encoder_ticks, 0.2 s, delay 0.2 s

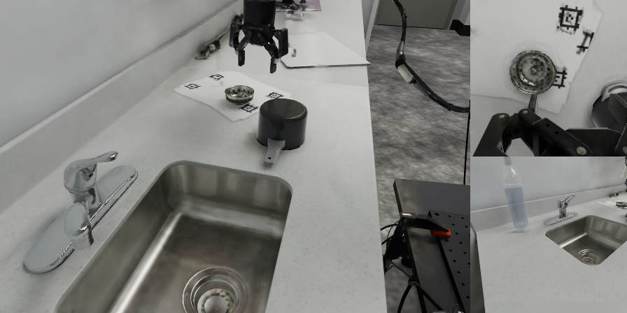R joints -40 26 10 -94 -5 120 -97, 580 -344 111, 0 0 -100, -94 35 0, 88. Camera 452 448 406, 18 -80 -58, -97 -23 0
1598,2343,2166,978,1997,3414,939,88

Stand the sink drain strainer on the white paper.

1599,2348,2166,986,1996,3411,940,87
